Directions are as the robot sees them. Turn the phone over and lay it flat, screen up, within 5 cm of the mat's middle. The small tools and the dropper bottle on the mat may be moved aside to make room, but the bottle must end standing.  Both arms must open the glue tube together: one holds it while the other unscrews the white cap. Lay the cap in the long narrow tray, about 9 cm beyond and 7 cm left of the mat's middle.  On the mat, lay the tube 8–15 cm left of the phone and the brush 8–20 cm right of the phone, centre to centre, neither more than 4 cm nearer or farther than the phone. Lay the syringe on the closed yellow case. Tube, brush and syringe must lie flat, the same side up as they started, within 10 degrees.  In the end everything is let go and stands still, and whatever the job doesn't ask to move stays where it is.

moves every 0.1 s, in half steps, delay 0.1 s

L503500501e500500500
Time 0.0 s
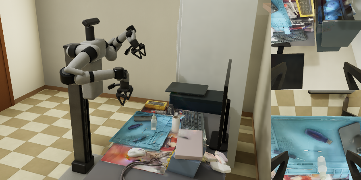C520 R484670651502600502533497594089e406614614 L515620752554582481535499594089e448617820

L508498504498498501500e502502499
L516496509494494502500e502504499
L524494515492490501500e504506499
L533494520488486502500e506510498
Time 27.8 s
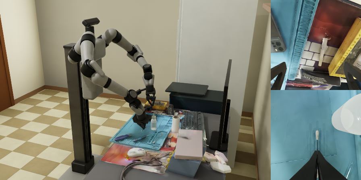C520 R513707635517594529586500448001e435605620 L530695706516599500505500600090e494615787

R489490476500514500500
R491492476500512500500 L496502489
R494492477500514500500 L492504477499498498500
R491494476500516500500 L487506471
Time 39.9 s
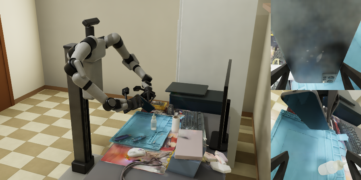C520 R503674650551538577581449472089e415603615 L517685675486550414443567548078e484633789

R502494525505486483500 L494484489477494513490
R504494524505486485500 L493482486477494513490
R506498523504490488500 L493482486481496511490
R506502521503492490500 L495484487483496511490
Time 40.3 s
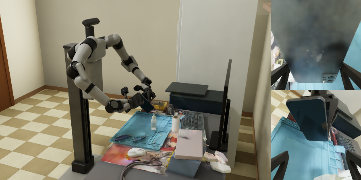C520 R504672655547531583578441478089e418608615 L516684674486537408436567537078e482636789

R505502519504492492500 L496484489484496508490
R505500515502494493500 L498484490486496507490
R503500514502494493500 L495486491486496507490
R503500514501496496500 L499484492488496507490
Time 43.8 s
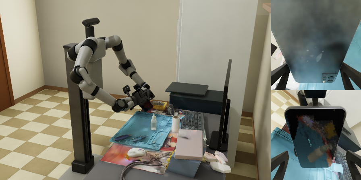C520 R508671669544524586573434481089e421614617 L515679671489514402425564518078e478642786

R502502510
R502502510
R501502508
R502502506
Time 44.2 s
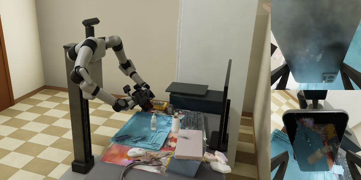C520 R509671671544524587573434481089e421614617 L515679671489514402425564518078e478642786

R503502508
R503502509
R502502510
R502502510
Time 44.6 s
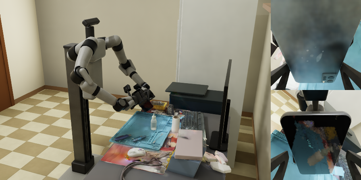C520 R509672673544524587573434481089e422614617 L515679671489514402425564518078e478642786

R502502510
R502500510
R503500509
R502502506
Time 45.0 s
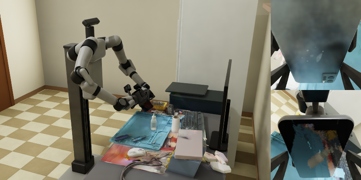C520 R509672674544524587573435481089e422615618 L515679671489514402425564518078e478642786

hold
hold
hold
R499500498498500501460
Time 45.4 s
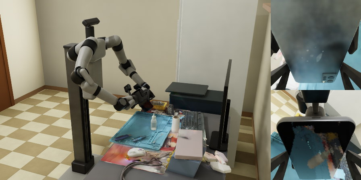C520 R510672675544524587573434481089e422615618 L515679671489514402425564518078e478642786

R499500498498500501460
R500500500500500500460
R500500500500498500460
R499500498500500500460
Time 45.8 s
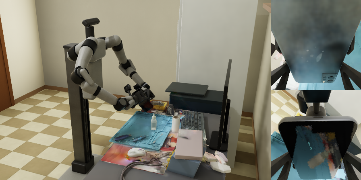C520 R509672675544525587573435482078e422615618 L515679671489514402425564518078e478642786

hold
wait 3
L499500498500500500514
L499500498500502500514
L500500500500500500513
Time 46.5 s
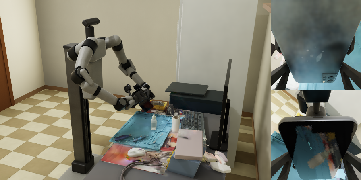C520 R509672675544525587574435482078e422615618 L515679670489514402425564517087e478642786

L499506504
L499506504
L501504502
L501504502
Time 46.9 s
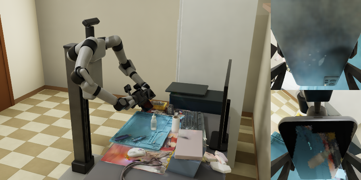C520 R509672675544525587574435482078e422615618 L515678670489513402425564517090e478642787

L503502514
L505500526
L505498532
L505494530
R495498493494500502490 L505492530499502496500
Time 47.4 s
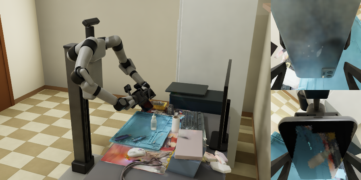C520 R509672675544525587574435482078e422614617 L515678675489515402425564518090e478640789

R492496484491502505490 L505492532501502496500
R489492476488504507490 L507494531502500495500
R495488481491504503490 L504494524
R497490486489504506490 L504494524504502492500
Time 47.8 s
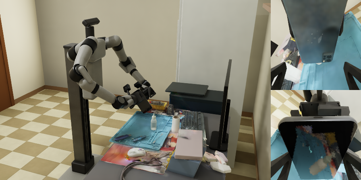C520 R507673671544533583576437485078e420610616 L516678681489517402427565520090e478637793

R498496490486504509490 L506492528504504488500
R498496488483504511490 L510492533505504485500
R500492489488504507490 L511492524505502490500
R502496493488504507490 L506494523507502489500
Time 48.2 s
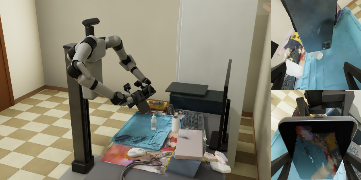C520 R507673669544544578580441489078e418604615 L517678686488521403432569524090e479633796

R502506495484506508490 L507492525507504485500
R502508495481506511490 L512494532509502484500
R502502495486504507490 L511494526506502487500
R502504495485504505490 L508496523506502487500
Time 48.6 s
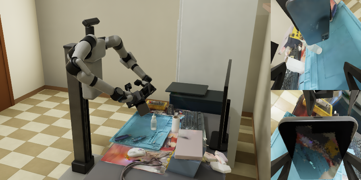C520 R507676668543556571584446492078e417600615 L518677691488528405438573529090e479629799

R502510493482506509490 L509496526506504487500
R502512495481504511490 L511492530507504485500
R505502496488502507490 L510494522504502488500
R505502496487502505490 L507494521505502490500
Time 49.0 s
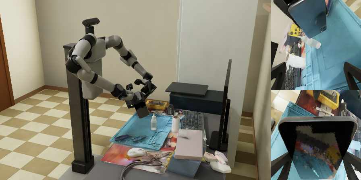C520 R507679666542567562587451494078e417597615 L520677696489533406445577533090e479626802

R502508499484504508490 L506496523508504487500
R501510497481504511490 L511492530509504484500
R504504501486502507490 L511490524506502487500
R508502504487502505490 L508494523506504487500
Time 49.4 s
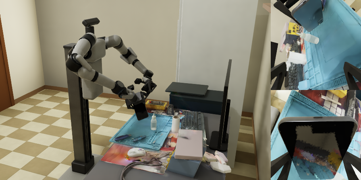C520 R507682664538576552590457496078e418596615 L521677700490539408452579539090e479622804

R505508502484504508490 L507496525508504487500
R503510503483504511490 L511492530507504485500
R506502504487502505490 L508492523506502487500
R507502502487502505490 L506494523507504489500
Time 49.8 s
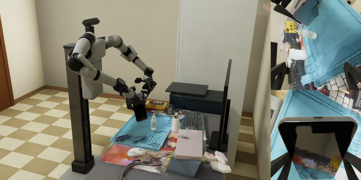C520 R507685663535584542593463497078e420595616 L522676705492544411460581544090e479617806

R504508501484504508490 L507494525506504487500
R504510501481504511490 L513494531509504484500
R506502506488500507490 L508494523506504487500
R508504504487502505490 L506494521506504487500
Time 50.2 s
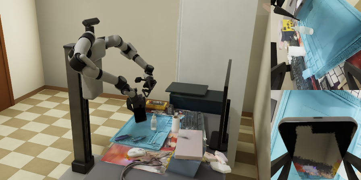C520 R506688662530590531595470497078e423596616 L524676710494550414468581549090e479613808

R506510498482504509490 L505494526506504487500
R504512501479504512490 L509494531508504487500
R508502505488500507490 L510496522507502489500
R511502502489502504490 L507494519507502489500
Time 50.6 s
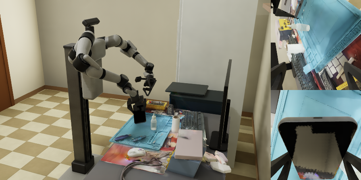C520 R506690662524595519597476497078e428597618 L525676715496555416475581554090e478609810

R507508495484504508490 L508492523506504487500
R508510497480504509490 L513494531509502484500
R510506498486502507490 L513494523506502487500
R514506497486504507490 L510494522506502487500
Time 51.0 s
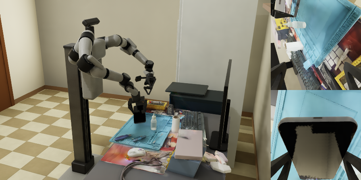C520 R507693662518598509598482497078e433598620 L526675719498559419483580558090e478605811

R513510495482506509490 L509494526508504487500
R512510498480504509490 L512494532509504484500
R512506504486502507490 L513494523506502487500
R515504499485504505490 L510494522506502487500
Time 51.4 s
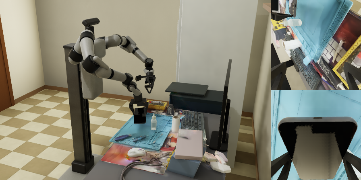C520 R508695661511599497599489495078e440600623 L527675725502563422491578562090e477601813

R515508495480504509490 L511494524507502485500
R514512497479504512490 L513494529509502484500
R514504503487502505490 L509496520507502489500
R516504503489502504490 L509494520505502490500
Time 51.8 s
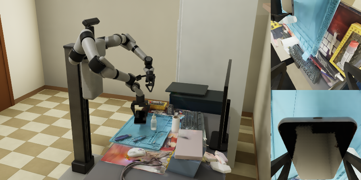C520 R509698660504599486600495492078e447602628 L529675729506567426499574567090e476596814

R514512493487504505490 L510492522506502487500
R517514494487504505490 L511494526508502487500
R515512501489502506490 L508494523507504489500
R511512500493500505490 L504496511504502492500
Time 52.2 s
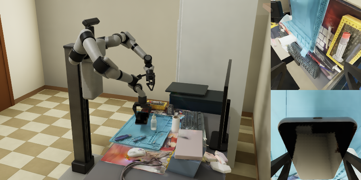C520 R511701659498597477599499490078e452604632 L530674734510569429505571570090e475593814

R511512500 L503496503
R508514497 L501496497
R506516498
R505516502498500501490
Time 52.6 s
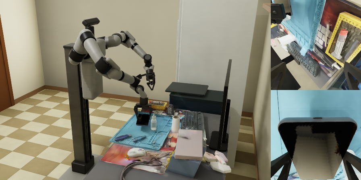C520 R512703658497597476599500489078e454605634 L531674734511570429507571570090e475592814

R508512499
R507510502
R504510501
R504510501
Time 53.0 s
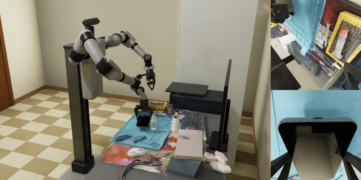C520 R513706658497597475599501489078e455607635 L531674734511570429507571570090e475592814

R507508502
R507508502
R507508502
R507508502
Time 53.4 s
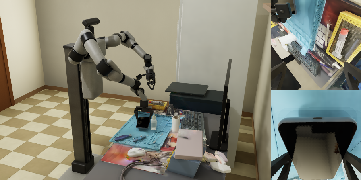C520 R513708658496597475599501489078e455608636 L531674734511570429507571570090e475592814

R507508502
R507508502
R509508501
R509508501
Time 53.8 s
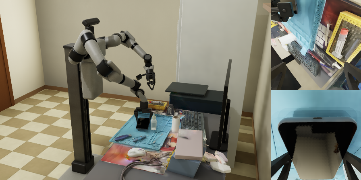C520 R512710658496597475599501489078e455609636 L531674734511570429507571570090e475592814

R509502501
R508498504
R510498503
R508498504
R509498501
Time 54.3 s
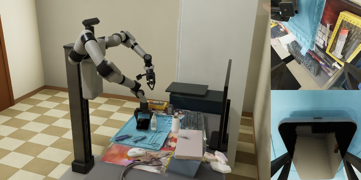C520 R513710658497597475599501489078e455610636 L531674734511570429507571570090e475592814

R504498501
hold
hold
hold
R502500499500500500514
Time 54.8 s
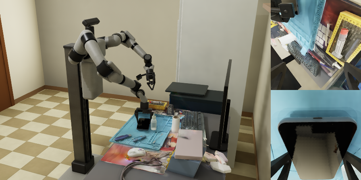C520 R513710658497597475599500490078e455610636 L531674734511570429507571570090e475592814

R501500502500500500513
R500500500500500500512
hold
hold
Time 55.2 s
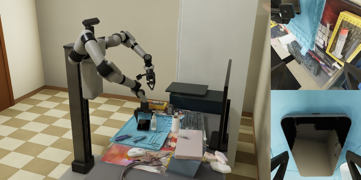C520 R514710658498597475599500490089e456610636 L531674734511570429507571570090e475592814

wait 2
R500478506
R503454514
R516432522
R526426525
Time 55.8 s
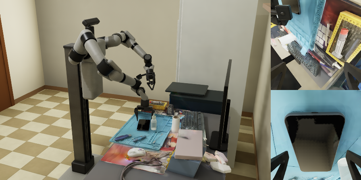C520 R515703660498597475599499489089e457606637 L531674734511570429507571570090e475592814

R535428526
R541428538
R527454527
R512480510
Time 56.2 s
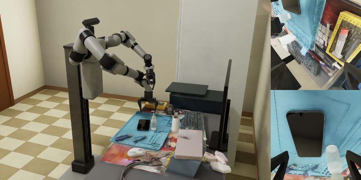C520 R523690665499597474600498490089e460600639 L531674734511570429507571570090e475592814

hold
R494502500
R492502503
R494502502
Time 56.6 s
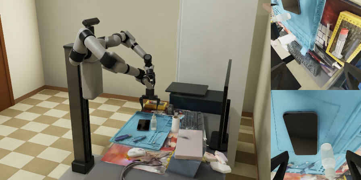C520 R523690666499597474599498490089e460598639 L531674734511570429507571570090e475592814

R496502499
R496502499
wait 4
R510500511501500497500e504506505
R541502536508496493500e512522515
R578506574521492486500e520544527
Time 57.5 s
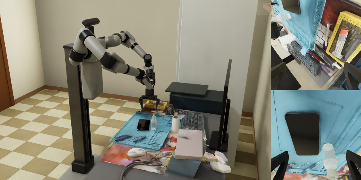C520 R524691668499597476599498490089e462601641 L531674734511570429507571570090e475592814

R611502601529492479500e527562539
R619504612534494477500e529574551
R612512617539496479500e526580561
R597520605541500483500e519580565
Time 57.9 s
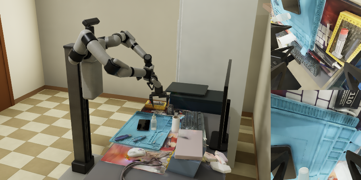C520 R548690688514599499599486492089e466613650 L531674734511570429507571570090e475592814

R577528591538504488500e514576567
R554538574536508493500e508566565
R531542563533508499500e503554556
R516540550526506501500e501540544
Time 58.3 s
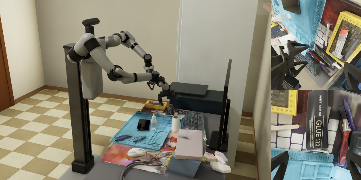C520 R560696702520595523597484483089e468625661 L531674734511570429507571570090e475592814

R509526531515504501500e500524530
R506510517506502498500e501510515
R506498504
R504498501
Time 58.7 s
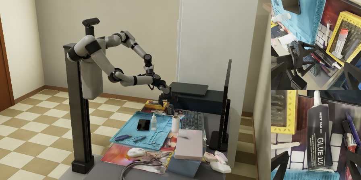C520 R561700706520594529597486480089e468629665 L531674734511570429507571570090e475592814

R506498498
R506498498
R504498499
hold
hold
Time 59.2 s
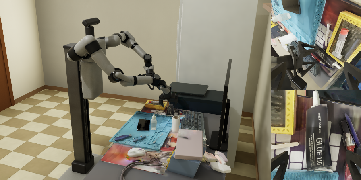C520 R561700706520594529597485480089e468629665 L531674734511570429507571570090e475592814

hold
R502504499500498500470
R501508497500498500470
R502508495500498500483
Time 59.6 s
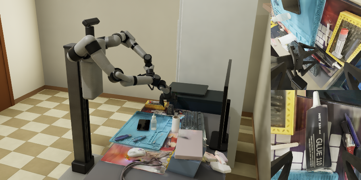C520 R561701706520594529597485481058e469629665 L531674734511570429507571570090e475592814

R503506497
R503508497
R503508497500498500500
R503508497
